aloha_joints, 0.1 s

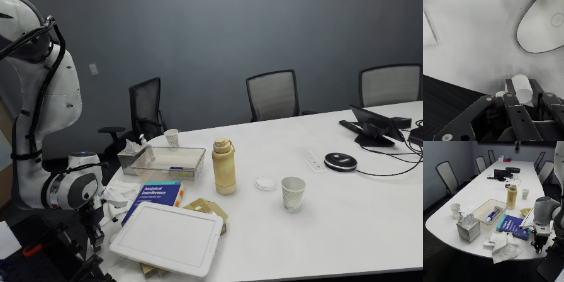R joints 3 44 3 -151 -30 180 -136, 264 96 20, -24 4 -97, -17 -99 0, 23. Camera 141 -562 628, 71 54 -46, 56 -82 -11
[0.053, 0.761, 0.049, -2.633, -0.524, 3.149, -2.379, 0.27]

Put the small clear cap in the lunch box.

[-0.136, 0.550, 0.241, -2.703, -0.474, 2.971, -2.380, 0.00]
